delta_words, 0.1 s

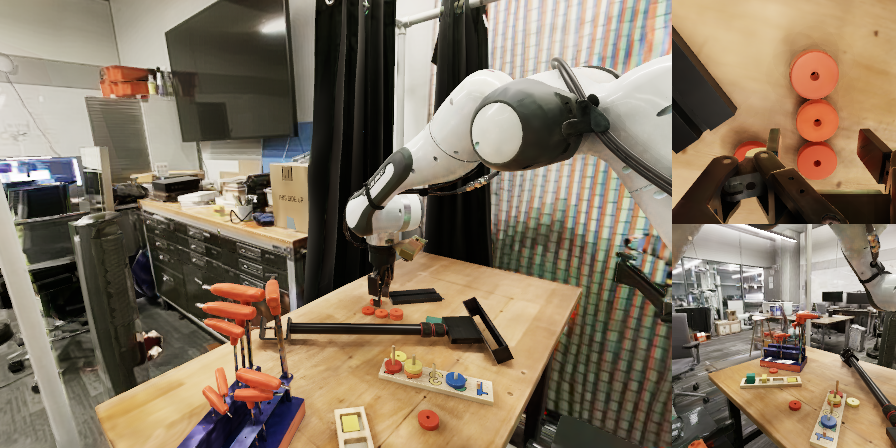R 116 429 836, 1 100 -1, -47 0 -88, 55. Camera 475, -1 24 97, 100 3 0

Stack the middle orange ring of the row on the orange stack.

R right 1 down 23 near 1 tipaway 0 close 1
